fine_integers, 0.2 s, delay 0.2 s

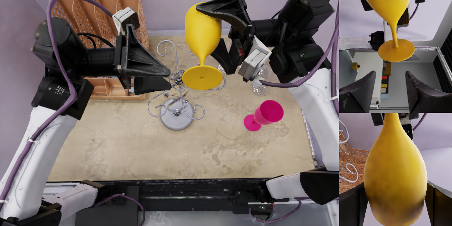R 379 -38 463, -8 100 0, 16 1 99, 81. L 258 43 470, 0 -100 0, 1 0 100, 46. Camera 74 32 801, 31 1 -95, -2 -100 -1
37904,-3803,46288,-845,-20994,-20937,8075,25764,4323,47036,15672,110,-84,4601

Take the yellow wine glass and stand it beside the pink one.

36531,-1496,46342,-31,-21552,-21544,3951,25765,4318,46999,15672,111,-85,4612
